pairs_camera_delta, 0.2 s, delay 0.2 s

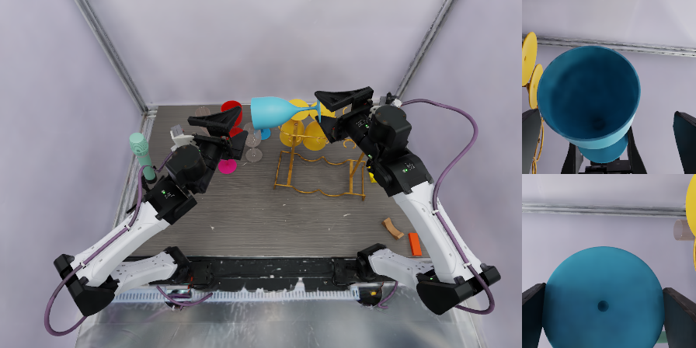R 152 -167 685, -40 -74 54, 17 52 84, 75. L -57 -126 685, 31 -84 44, -14 -50 -85, 87. Camera 973, -3 -49 -87

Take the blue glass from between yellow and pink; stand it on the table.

R: position x=+1 y=-7 z=-7 rotation rx=+1.4 ry=-1.0 rz=+1.6 grip=-13 | L: position x=+1 y=+1 z=+5 rotation rx=-0.5 ry=-0.6 rz=+0.1 grip=+1
